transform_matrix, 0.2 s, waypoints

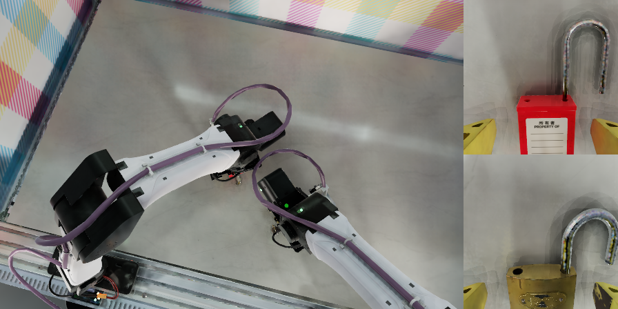R 213 -111 23, 8 -7 -99, -68 -74 0, 75. L 314 51 25, 8 6 -99, 51 -86 -1, 67. Camera 142 16 748, 26 6 -96, 23 -97 1
right matrix: 0.733 -0.676 0.081 0.213 -0.672 -0.737 -0.069 -0.111 0.107 -0.004 -0.994 0.023; gripper: 0.075
left matrix: 0.856 0.510 0.081 0.314 0.506 -0.860 0.063 0.051 0.102 -0.013 -0.995 0.025; gripper: 0.067

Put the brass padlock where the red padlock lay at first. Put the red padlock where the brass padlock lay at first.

right matrix: 0.736 -0.673 0.071 0.212 -0.669 -0.740 -0.069 -0.112 0.099 0.003 -0.995 0.016; gripper: 0.076
left matrix: 0.850 0.520 0.083 0.316 0.517 -0.854 0.062 0.052 0.103 -0.009 -0.995 0.022
